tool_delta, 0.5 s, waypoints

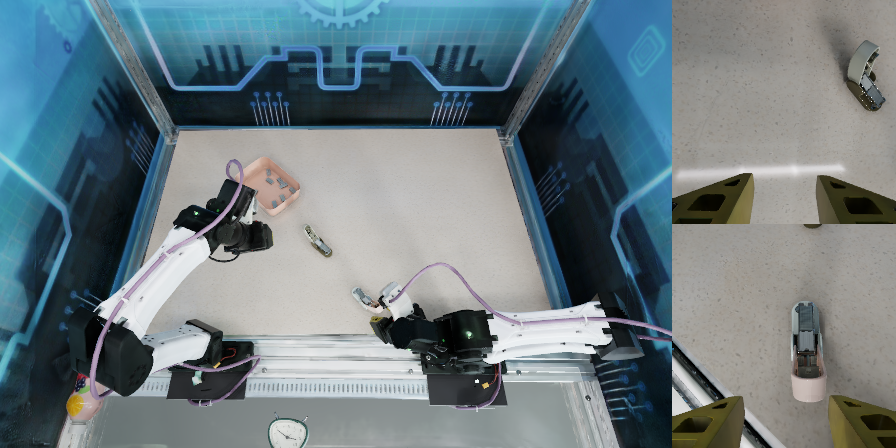R 109 859 253, -52 68 51, 75 8 66, 42. L -187 795 411, 22 92 32, 97 -25 6, 32. Camera 944, 0 86 50, 100 0 0

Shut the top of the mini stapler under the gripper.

R489510503495498497501 L512491502501509506501
